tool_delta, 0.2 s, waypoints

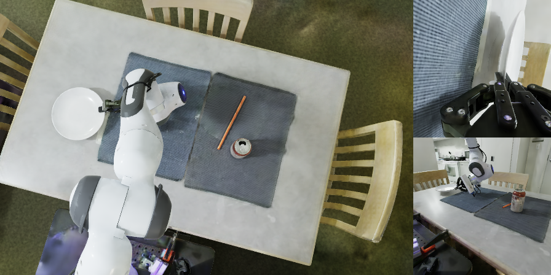R -369 1210 281, -88 47 -6, -47 -88 -6, 7. Camera 1253, 1 99 15, 100 -1 0

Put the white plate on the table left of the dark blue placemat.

R491510524503496505493
